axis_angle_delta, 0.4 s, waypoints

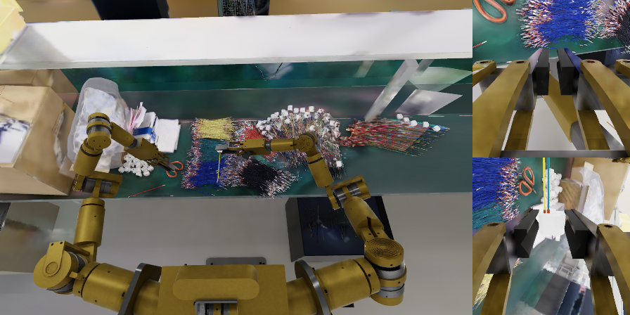R 533 37 240, 18 89 -42, -6 43 90, 28. L 453 264 230, -2 -37 -93, -5 -93 37, 8. Camera -14 -48 1226, 46 2 -89, -1 -100 -2

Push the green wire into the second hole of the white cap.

right position: -1.5 -9.3 1.0; rotation: -0.86 -0.40 0.31 7.0; gripper: 0.0
left position: -0.1 0.0 -0.2; rotation: 0.25 0.87 -0.42 0.7; gripper: 1.0
